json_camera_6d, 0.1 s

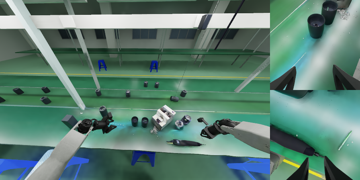R 557 363 620, -11 68 72, 92 -21 34, 24. L -173 278 618, 65 27 72, 52 53 -67, 59. Base. Camera 789, 0 -79 -62
{"right": {"position": [0.557, 0.363, 0.620], "rotation": [-0.381, -0.700, 0.604, 0.918, -0.207, 0.338], "gripper": 0.024}, "left": {"position": [-0.173, 0.278, 0.618], "rotation": [0.555, -0.808, -0.200, 0.525, 0.526, -0.669], "gripper": 0.059}, "base": [0.000, 0.000, 0.000]}

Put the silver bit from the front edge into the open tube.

{"right": {"position": [0.581, 0.355, 0.626], "rotation": [-0.198, -0.716, 0.669, 0.978, -0.102, 0.180], "gripper": 0.026}, "left": {"position": [-0.200, 0.289, 0.611], "rotation": [0.552, -0.813, -0.185, 0.543, 0.518, -0.661], "gripper": 0.060}, "base": [0.000, 0.000, 0.001]}
